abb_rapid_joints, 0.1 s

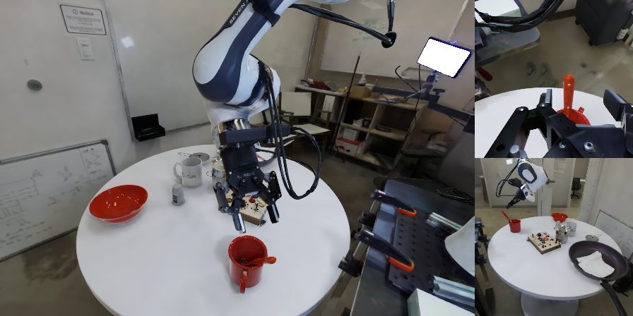R joints 12 32 6 -116 29 108 26, 377 254 192, -66 33 -67, 45 89 0, 69. Camera 235 524 498, 54 -70 -47, -78 -62 5
MoveAbsJ [11.7,32.0,6.4,-115.9,29.2,108.3,25.9], vmax, fine, tool0;
g_MoveTo 69.4;

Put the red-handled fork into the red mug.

MoveAbsJ [10.6,28.5,5.4,-113.4,27.1,102.9,27.2], vmax, fine, tool0;
g_MoveTo 70.0;
